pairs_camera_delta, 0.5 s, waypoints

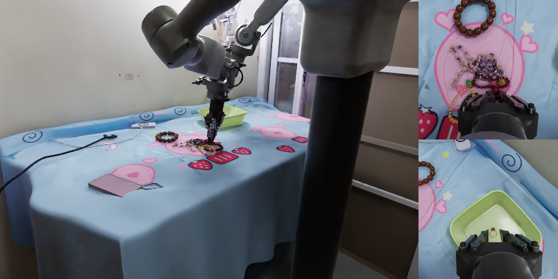R 59 -172 1298, -31 88 36, 12 -34 93, 26. L 6 6 1072, -14 88 44, 56 -30 78, 14. Camera 391, 0 -94 -35

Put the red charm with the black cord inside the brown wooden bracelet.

R: position x=+0 y=+0 z=+0 rotation rx=+0.0 ry=+0.1 rz=+0.1 grip=-1 | L: position x=-2 y=-5 z=-4 rotation rx=-0.7 ry=-0.1 rz=+0.3 grip=-7
